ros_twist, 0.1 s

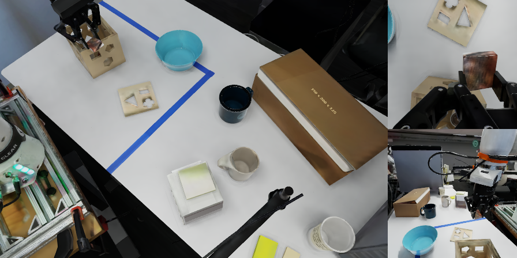R 353 132 218, 7 -20 -98, -99 -15 -4, 38. Camera 219 -544 842, 28 36 -89, 79 -61 0

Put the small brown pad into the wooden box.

twist: {linear: {x: 0.005, y: 0.232, z: -0.005}, angular: {x: -0.14, y: 0.00, z: 1.14}}
gripper: {position: 0.000}
